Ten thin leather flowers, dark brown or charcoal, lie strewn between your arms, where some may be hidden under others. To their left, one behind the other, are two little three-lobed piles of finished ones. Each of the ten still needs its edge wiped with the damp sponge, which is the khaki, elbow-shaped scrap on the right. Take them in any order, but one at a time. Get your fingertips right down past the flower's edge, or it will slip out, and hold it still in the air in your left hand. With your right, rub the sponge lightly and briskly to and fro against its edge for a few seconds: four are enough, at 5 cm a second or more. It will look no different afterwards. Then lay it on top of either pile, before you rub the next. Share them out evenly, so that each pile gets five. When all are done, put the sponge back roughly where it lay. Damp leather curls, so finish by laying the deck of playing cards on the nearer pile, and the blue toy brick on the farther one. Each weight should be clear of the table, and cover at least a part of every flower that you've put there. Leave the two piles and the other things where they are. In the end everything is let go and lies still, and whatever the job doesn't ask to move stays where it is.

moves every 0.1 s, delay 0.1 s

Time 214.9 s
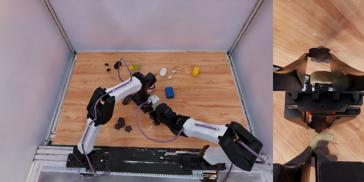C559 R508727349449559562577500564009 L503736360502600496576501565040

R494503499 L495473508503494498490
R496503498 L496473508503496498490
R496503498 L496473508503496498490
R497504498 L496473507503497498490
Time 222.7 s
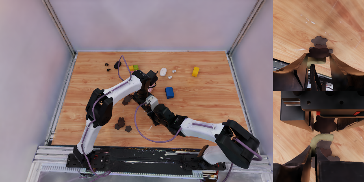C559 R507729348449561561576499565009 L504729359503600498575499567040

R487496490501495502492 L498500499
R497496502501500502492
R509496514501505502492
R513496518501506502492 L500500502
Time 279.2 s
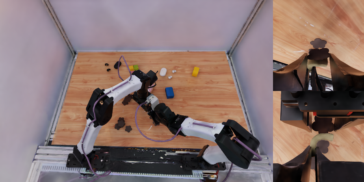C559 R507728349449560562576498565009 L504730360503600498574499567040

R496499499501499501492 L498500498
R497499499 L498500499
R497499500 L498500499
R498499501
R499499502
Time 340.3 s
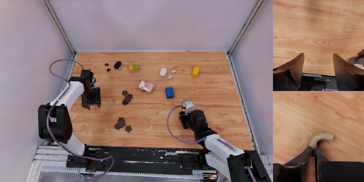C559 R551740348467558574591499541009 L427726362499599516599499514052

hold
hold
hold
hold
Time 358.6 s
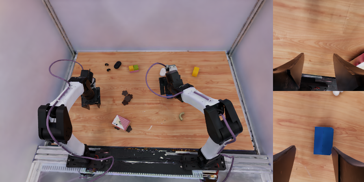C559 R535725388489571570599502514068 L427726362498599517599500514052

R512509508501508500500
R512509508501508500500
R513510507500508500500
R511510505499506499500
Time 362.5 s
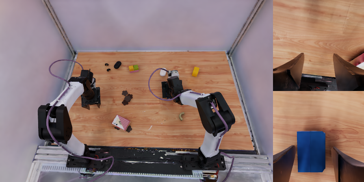C559 R540740391493571570600500509068 L427726362498599517599500514052

R499498501
R500498501
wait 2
R499498501
hold
R500498501
R500499501
R500499501
hold
R500499501
R501499501
R500499501
R500499501
hold
R500499501500500500461
R501499501500500500461
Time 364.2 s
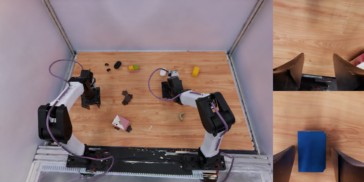C559 R540740391493571570600501509063 L427726362498599517599500514052

R500499501500500500471
R500499501500500500487
R500499501500500500486
R500499501500500500486
R499489501
R499478501
R487466499
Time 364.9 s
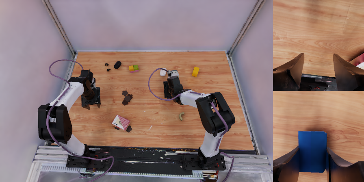C559 R540740391493571570600501509043 L427726362498599517599500514052

R475457495
R464461493
R455471488
R455485485
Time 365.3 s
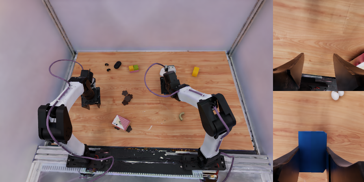C559 R530728393490569572599501512043 L427726362498599517599500514052

R474495486497503499490
R476500489497504498490
R474506490497505498490
R464507489496504497490
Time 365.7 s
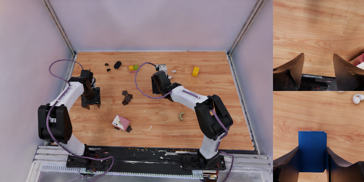C559 R521724391490568572599502512043 L427726362498599517599500514052

R469507489497503498490
R470506490497503498490
R472507491498504498490
R465507491498504497490
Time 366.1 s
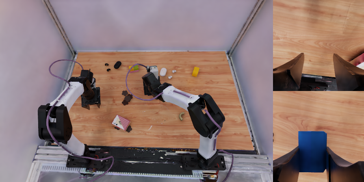C559 R509724389489569571599503512043 L427726362498599517599500514052

R471508490498503497490
R471508488497503497490
R473508490498504497490
R466507491498505497490
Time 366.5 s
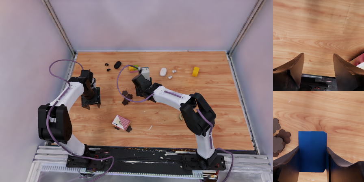C559 R497725387489569571599503513043 L427726362498599517599500514052

R473508490498503497490
R472511488498503496490
R476512489498504495490
R473511492498504496490
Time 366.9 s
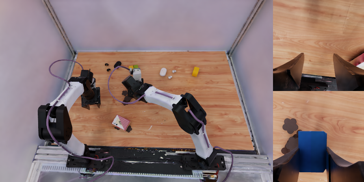C559 R485725386489569571599504512043 L427726362498599517599500514052

R475512489498503496490
R484517488498503496490
R493519491498503495490
R497521494499503495490
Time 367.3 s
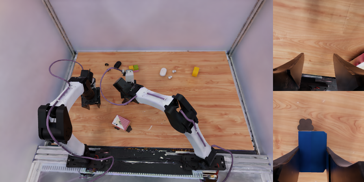C559 R476727385488570571599504512043 L427726362498599517599500514052

R497519495499503496490
R497516495499502496490
R496513495500502497490
R497509495500502497490
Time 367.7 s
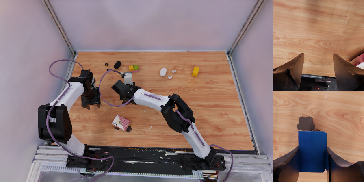C559 R474731384490571570599503511043 L427726362498599517599500514052

R500510495500502497490
R501511496500502497490
R502512496500502497490
R502513496500502497490
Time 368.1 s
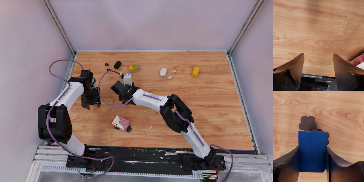C559 R473733384490571570599503511043 L427726362498599517599500514052

R502512496501502497490
R502510496501502497490
R502509496501502497490
R502510496501501497490
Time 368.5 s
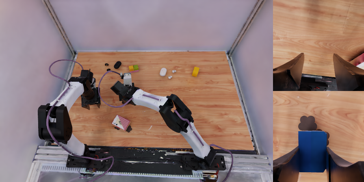C559 R473733384490571570599503511043 L427726362498599517599500514052

R503510496500501497490
R503510496
R504509496
R504507497
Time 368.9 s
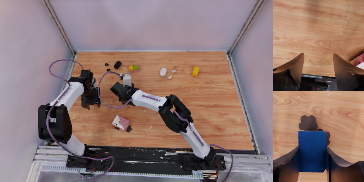C559 R473734384491570571599502510043 L427726362498599517599500514052

R504505498
R502502499
hold
hold
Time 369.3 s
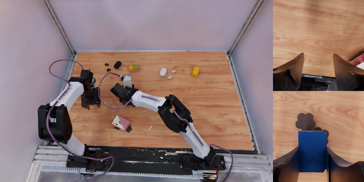C559 R474736383493571570600500510043 L427726362498599517599500514052

hold
R500499500500500500519
R500499500500500500519
R500499500500500500517
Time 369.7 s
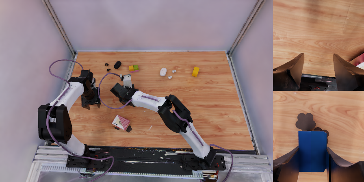C559 R474736383493571570600500510051 L427726362498599517599500514052

hold
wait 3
R500482500
R500465500
R500454500
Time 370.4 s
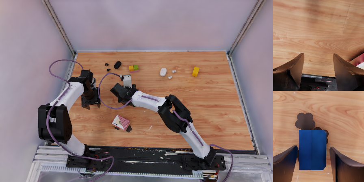C559 R475735383494572569600499510061 L427726362498599517599500514052

R498445501
R511446490
R524446477
R533452468
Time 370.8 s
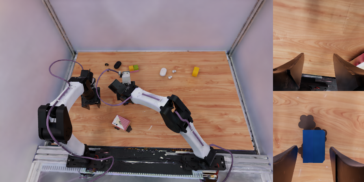C559 R475728382495572569600498510061 L427726362498599517599500514052

R536458465502500503500
R531469469503500503500
R529480471502500503500
R528485472503501504500
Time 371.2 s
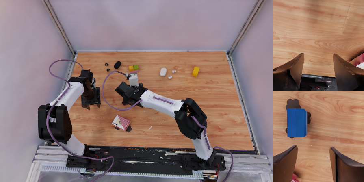C559 R486719371495573568599497510061 L427726362498599517599500514052

R526485474503501505500
R525482475504501506500
R520479479505500506500
R519482481505500506500
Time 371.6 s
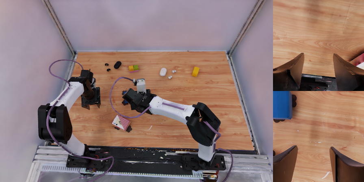C559 R496719362496574568599496510061 L427726362498599517599500514052

R516485484504500505500
R513487487503501505500
R510488490503501504500
R508489491503501504500
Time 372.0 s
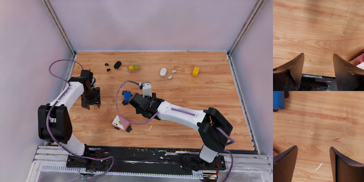C559 R502718356495573569599497510061 L427726362498599517599500514052

R507489492503500504500
R507489493503500504500
R506489494503500504500
R505489495503500504500
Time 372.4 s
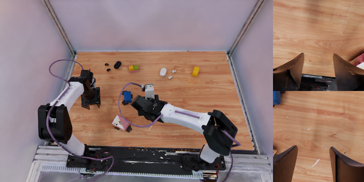C559 R505717353495572569599497510061 L427726362498599517599500514052

R504490495502500504500
R503490497502500503500
R501490499502500503500
R500491499502500503500
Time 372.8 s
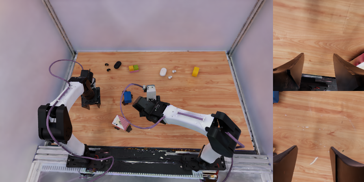C559 R506717352495572569600498510061 L427726362498599517599500514052

R500492499502500503500
R500491499502500503500
R500491499502500503500
R500492500502500503500
R500494500
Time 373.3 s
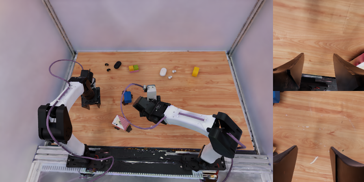C559 R506715352493571570600500510061 L427726362498599517599500514052

hold
hold
hold
hold
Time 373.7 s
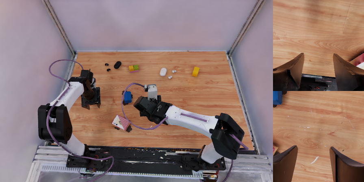C559 R506714352493571570600501510061 L427726362498599517599500514052

hold
hold
hold
hold
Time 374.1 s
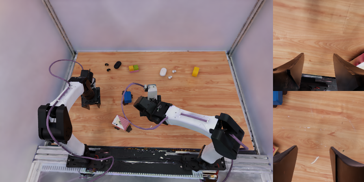C559 R506714352492571570600501510061 L427726362498599517599500514052

hold
hold
hold
hold
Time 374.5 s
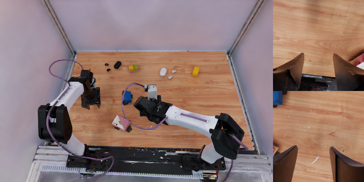C559 R506714352492571570600501510061 L427726362498599517599500514052

hold
hold
hold
hold
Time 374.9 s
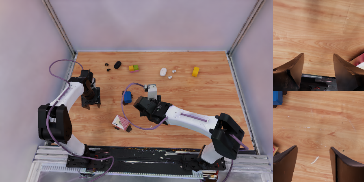C559 R506714352492571570600501510061 L427726362498599517599500514052

done
